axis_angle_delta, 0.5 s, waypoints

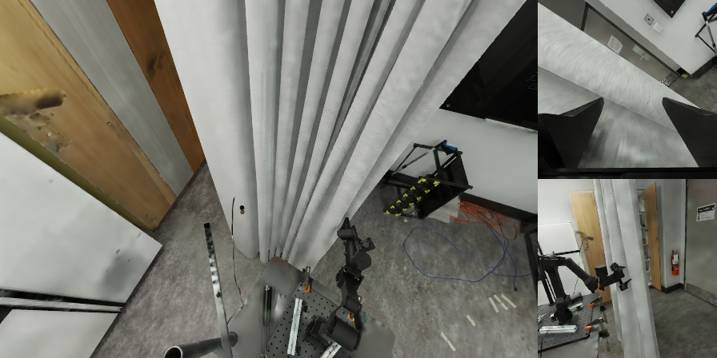R 432 77 199, 90 43 -3, 21 -51 -84, 86. Camera -38 193 1127, 43 28 -86, 54 -84 0

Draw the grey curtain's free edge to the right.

position: 3.8 1.3 -0.1; rotation: 0.86 0.43 0.28 6.3
